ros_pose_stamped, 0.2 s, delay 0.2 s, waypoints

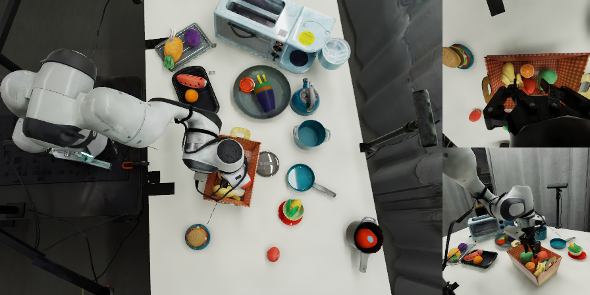R 551 -168 114, -1 -2 -100, 26 96 -2, 67. Camera 518 -342 1285, 1 23 -97, 100 -4 0
pose: {position: {x: 0.5505, y: -0.1679, z: 0.1138}, orientation: {x: -0.132, y: -0.991, z: 0.011, w: 0.001}}
gripper: {position: 0.0667}

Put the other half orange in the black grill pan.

pose: {position: {x: 0.5426, y: -0.1574, z: 0.1200}, orientation: {x: -0.119, y: -0.993, z: -0.002, w: 0.001}}
gripper: {position: 0.0661}
